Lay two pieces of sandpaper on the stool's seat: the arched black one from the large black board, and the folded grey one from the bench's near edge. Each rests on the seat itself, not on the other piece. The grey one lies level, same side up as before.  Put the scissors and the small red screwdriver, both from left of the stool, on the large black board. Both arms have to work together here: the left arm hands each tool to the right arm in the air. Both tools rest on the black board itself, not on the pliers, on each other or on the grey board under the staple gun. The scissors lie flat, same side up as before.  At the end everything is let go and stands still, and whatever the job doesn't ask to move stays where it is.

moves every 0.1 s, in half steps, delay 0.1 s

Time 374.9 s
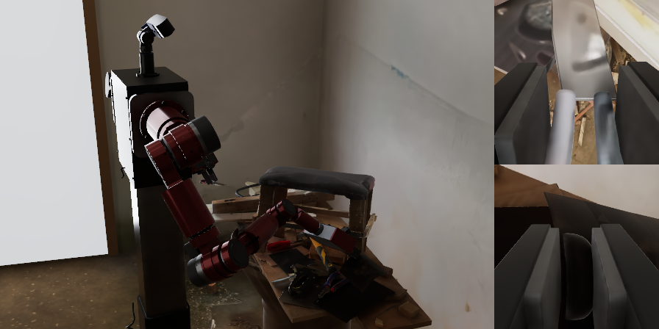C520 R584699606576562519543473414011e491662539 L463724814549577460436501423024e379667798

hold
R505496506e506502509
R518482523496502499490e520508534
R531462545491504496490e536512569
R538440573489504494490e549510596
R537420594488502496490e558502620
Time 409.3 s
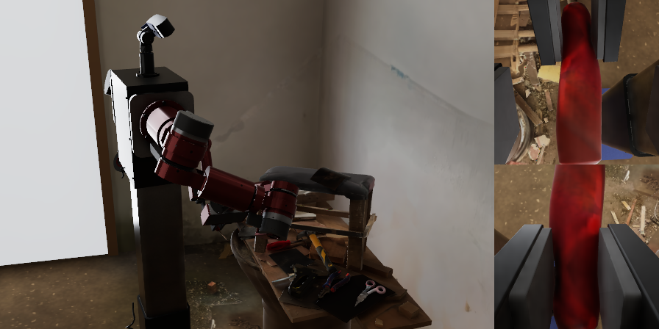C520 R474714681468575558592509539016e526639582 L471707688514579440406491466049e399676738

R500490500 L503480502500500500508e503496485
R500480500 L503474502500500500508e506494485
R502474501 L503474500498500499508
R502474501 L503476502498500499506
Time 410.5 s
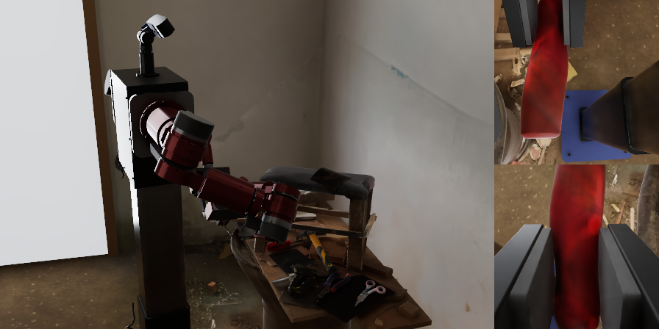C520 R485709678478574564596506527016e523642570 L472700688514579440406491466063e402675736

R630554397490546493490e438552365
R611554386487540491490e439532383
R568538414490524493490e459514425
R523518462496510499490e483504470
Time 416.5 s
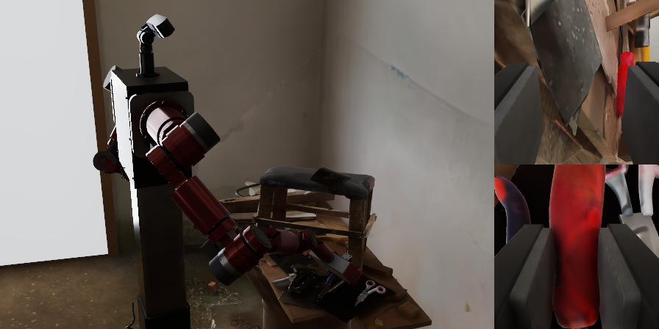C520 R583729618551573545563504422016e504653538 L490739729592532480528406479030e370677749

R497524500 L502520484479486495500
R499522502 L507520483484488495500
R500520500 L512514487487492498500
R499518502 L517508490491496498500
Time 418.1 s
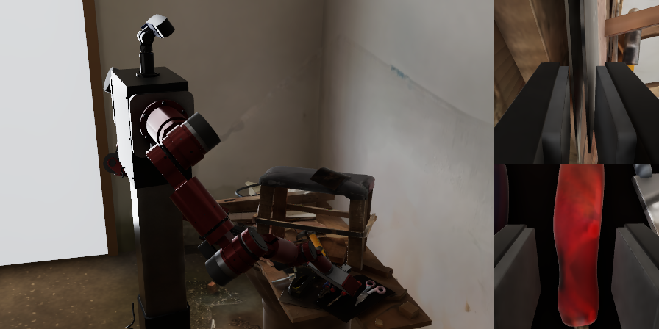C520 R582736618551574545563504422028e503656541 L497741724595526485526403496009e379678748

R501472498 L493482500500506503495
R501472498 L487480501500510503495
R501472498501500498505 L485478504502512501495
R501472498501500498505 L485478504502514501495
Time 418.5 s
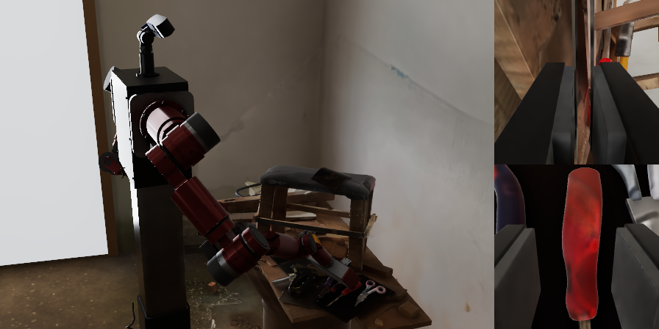C520 R582730618551573545563504422031e504654538 L495736724594528478527404494006e374678750

R500474500500500500506 L485478504500512503500
R502472501 L484480501502512504496
R501470498498500499505 L484478501502512501496
R501472498 L485478504500512503496
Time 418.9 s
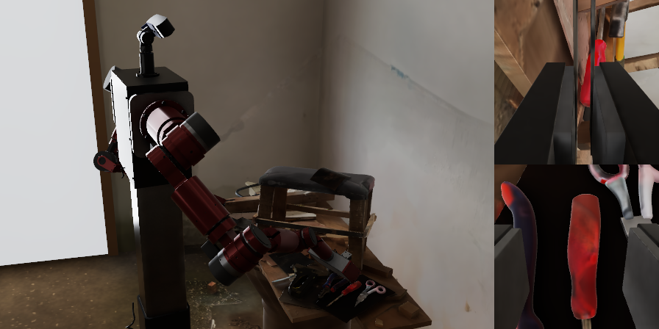C520 R582725618551573545563504422038e505652536 L492732724591530471528404491006e370677756

R503474500500500500505 L485482504500512503496
R501474498500500500505 L486480502502512501496
R501484498 L492490501502508501496
R503496500
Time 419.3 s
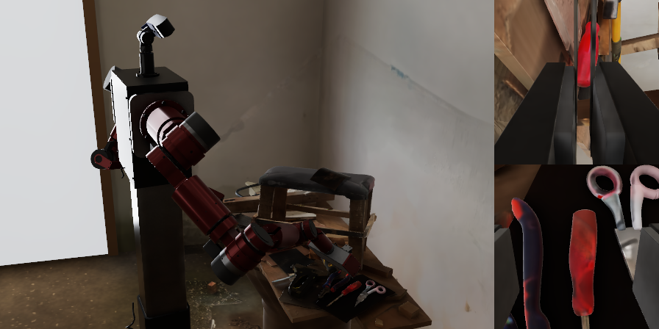C520 R582720618551573545563504422045e506650534 L489728725588531463529405488005e367677763

hold
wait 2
L509480502498498496496e500500500
L528428509495496484496e500500500
L544366518493494470496e498500503
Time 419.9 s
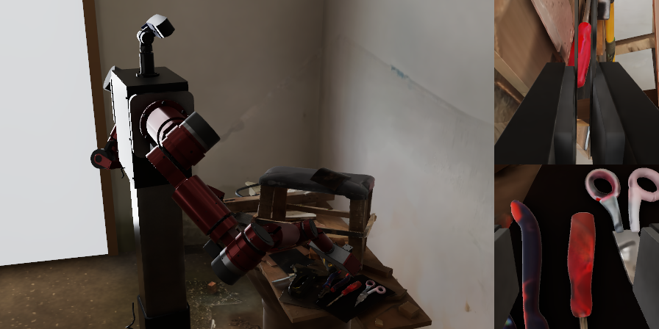C520 R583720618551573545563504422045e506650534 L492721726590525464523403490005e366677764

L545320526491494458496e494498501
L533290529487494453496e494498501
L514288528489494454496e494498501
L499304529489496457496e494498501
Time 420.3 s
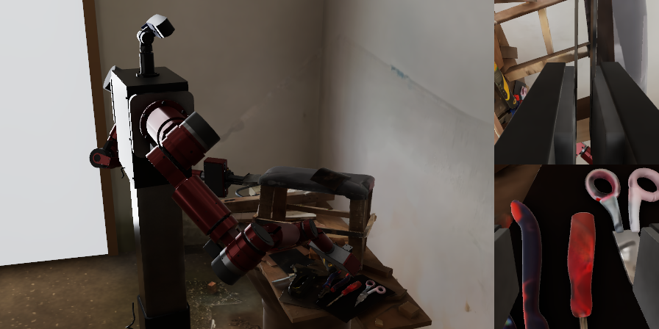C520 R583720618551573545563504422045e506650534 L499677732594491468490401499005e366676764

L488344523490498466496e496498502
L488410513495500479496e496500502
L494468505499500492496e499500502
L499496502
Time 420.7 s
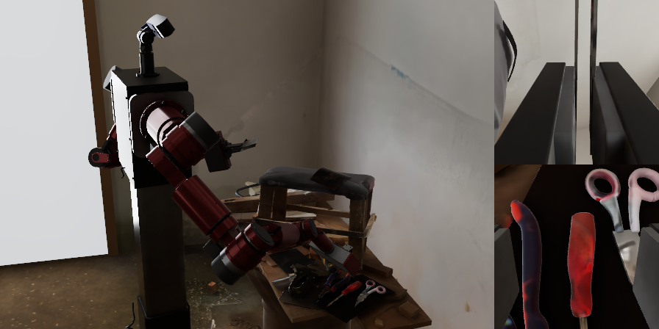C520 R583720618551573545563504422045e506650534 L497655735591473469473404503005e365676765

hold
hold
hold
L504502498500500503496e504502501
L516504492501502506496e514504501
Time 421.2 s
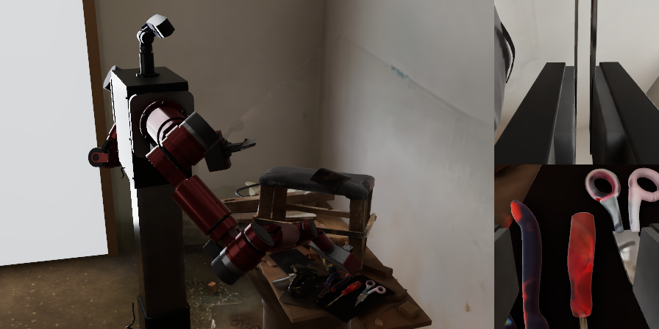C520 R583720618551573545563504422045e506650534 L497655735592474469474404503005e366677765

L530506483500506507496e532508501
L545508476499508512496e547512500
L554508470500508517496e560512499
L562506463501508518496e570510499
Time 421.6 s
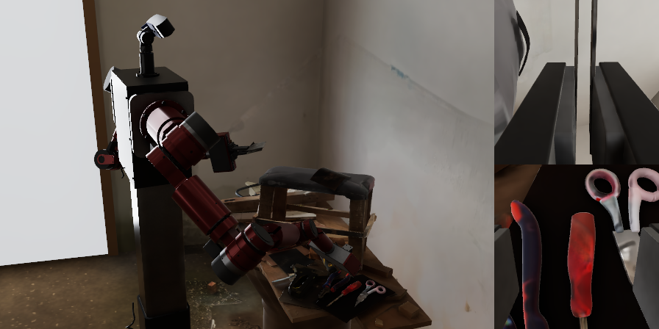C520 R583720618551573545563504422045e506650534 L506658730592484464485401504005e375678765

L565502459501510518496e582508500
L568500455503510522496e589504501
L564496453506510522496e594498500
L560490455507510520496e596492501
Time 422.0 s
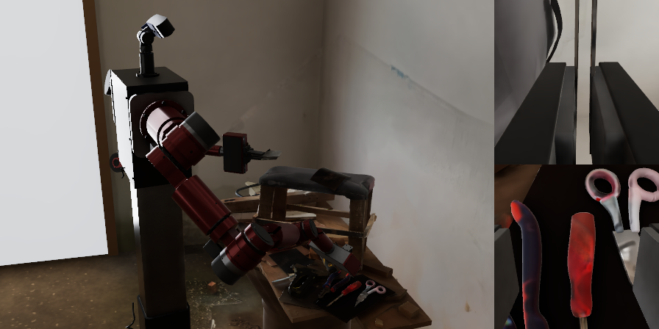C520 R583720618551573545563504422045e506650534 L521660720590502457503400502000e393679765

L554488458509508522500e596486501
L548484461512506521500e594480500
L542482466513504519500e590474499
L534478470511502518500e582472500
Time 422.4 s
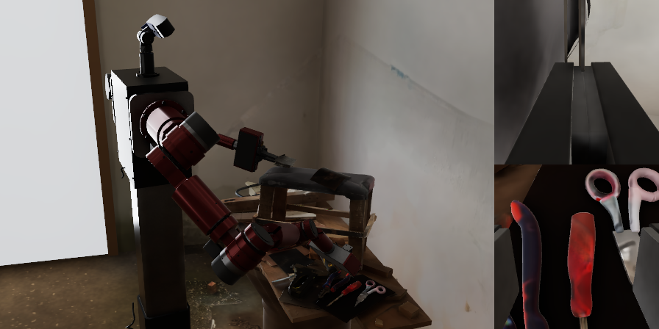C520 R583720618551573545563504422045e506650534 L531659712586522454522403493000e412675765

L527480477511500516500e573470499
L521480485512500511500e560472499
L516482489511500508500e548474498
L510484493508500506500e537480497
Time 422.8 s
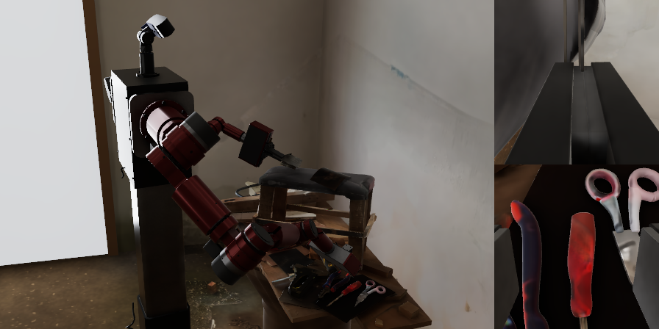C520 R583720618551573545563504422045e506650534 L535657709583536457532407485000e425670765

L505490496505500504500e521488498
L502496497e508494499
hold
hold
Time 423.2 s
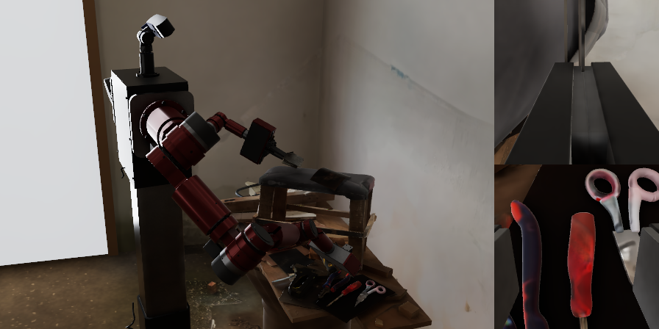C520 R583720618551573545563504422045e506650534 L536655708583538458534407483000e429668765

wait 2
L502506501
L502514501
L502520501
L504520501e485510477
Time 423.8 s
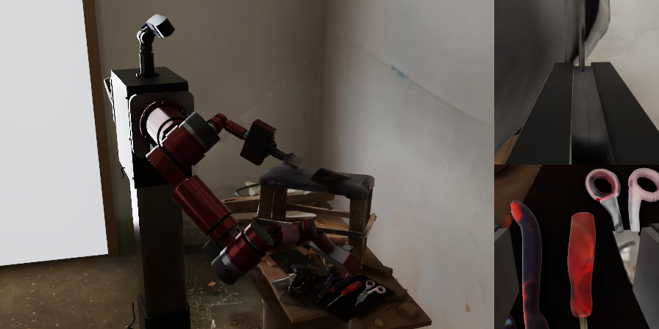C520 R583720618551573545563504422045e506650534 L536658708583538458533407483000e427668764

L503518502e486510472
L503518500
L503518500
L502518501
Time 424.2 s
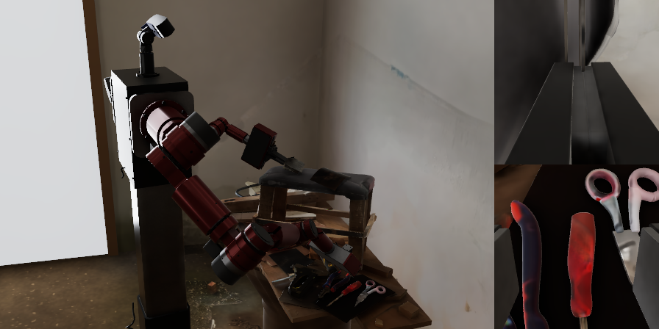C520 R583720618551573545563504422045e506650534 L537661708583537458533407483000e427669761

L499514502508500516518
L495512504516500529518e547472477
L492494504514500525513e546470472
L486494505511500526506
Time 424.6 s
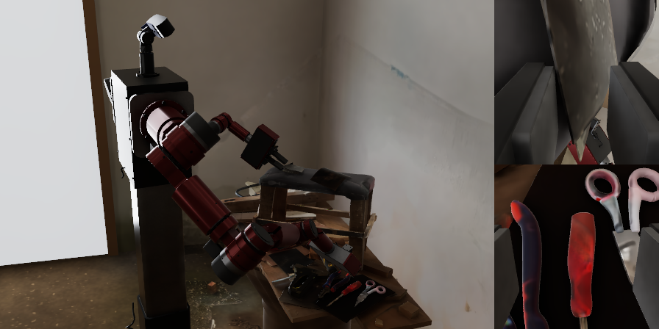C520 R583720618551573545563504422045e506650534 L536665709575555462549417475023e432665759

L483496510512500524500
L483496510512500521500
L489496504506500512500e517484480
L489488504510504507509e515486483
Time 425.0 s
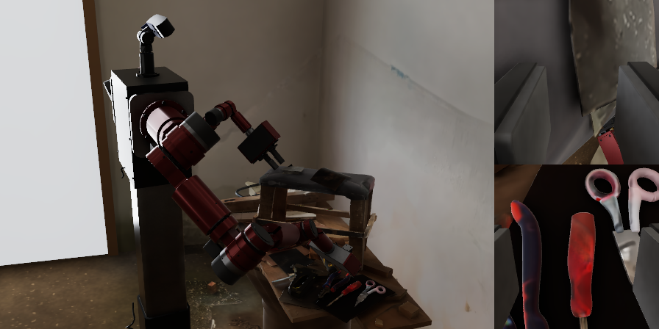C520 R583720618551573545563504422045e506650534 L532665711565569468561427469025e440659757

L482486507513508509509
L488476506513512502512
L492472504513514499510
L492474507514514498513
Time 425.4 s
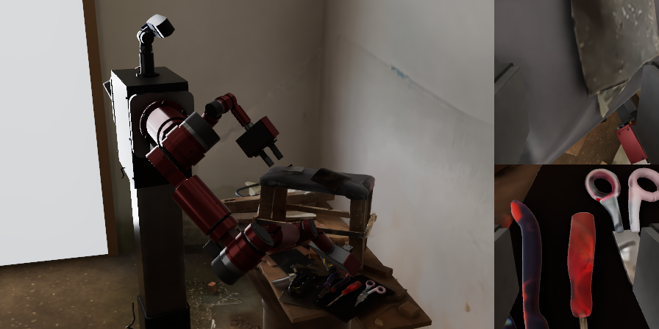C520 R583720618551573545563504422045e506650534 L529661713559575470561434456044e444656757

L492472507514514498510
L492476504513514499511
L495476504512512497509e514484495
L498486503507506498500e506494492
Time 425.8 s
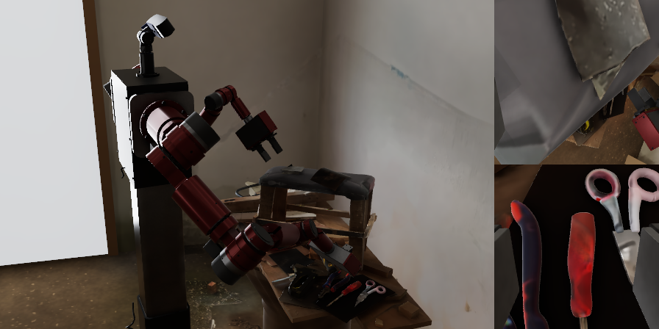C520 R583720618551573545563504422045e506650534 L527656714557577472555438444063e447652758

L498496499
hold
hold
hold
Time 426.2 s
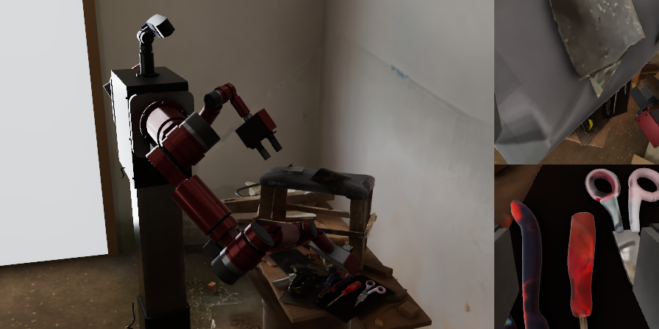C520 R583720618551573545563504422045e506650534 L527655714557577471554438443063e448651758

hold
hold
hold
hold
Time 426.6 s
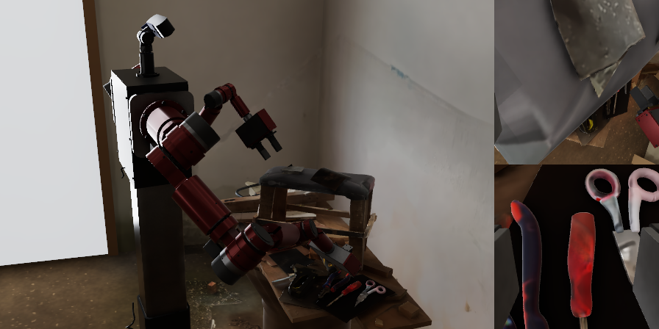C520 R583720618551573545563504422045e506650534 L527655714557577471554438443063e447651758

hold
hold
hold
hold
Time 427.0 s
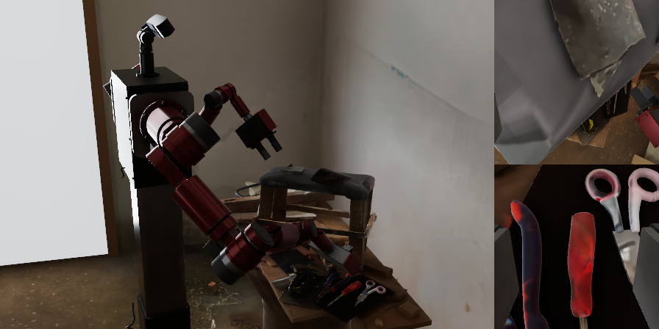C520 R583720618551573545563504422045e506650534 L527655714557577471554438443063e447651758

hold
hold
hold
hold
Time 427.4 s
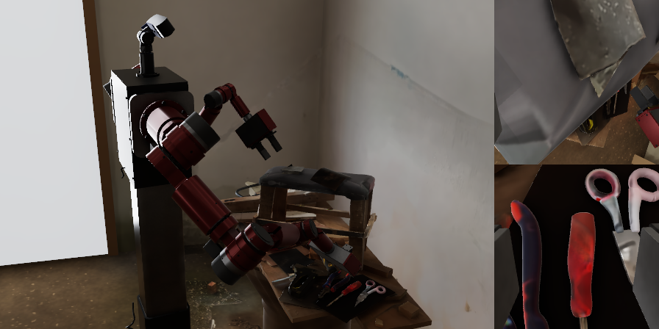C520 R583720618551573545563504422045e506650534 L527655714557577471554438443063e447651758

done
